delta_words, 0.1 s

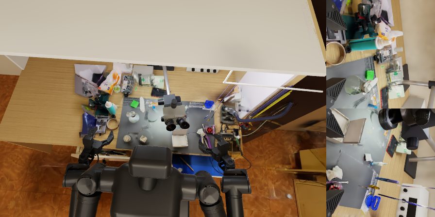R 281 1152 262, -31 60 74, 93 4 37, 97. L -348 1157 313, 16 52 84, 97 6 -23, 90. Camera 1326, 1 93 36, 100 -1 0

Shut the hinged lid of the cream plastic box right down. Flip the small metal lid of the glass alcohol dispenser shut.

R left 26 down 6 away 21 ccw 7 tipleft 1 close 11 L right 33 down 13 away 7 tipaway 2 ccw 1 tipright 1 close 18
